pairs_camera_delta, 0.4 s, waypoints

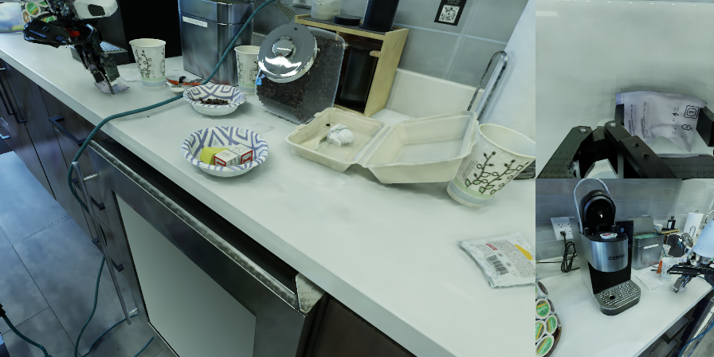R -417 -239 802, 5 72 69, -78 -40 49, 64. Camera 302, 7 -82 -57

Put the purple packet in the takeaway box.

position x=+4 y=+0 z=+7 rotation rx=-0.1 ry=-0.3 rz=+0.0 grip=-40
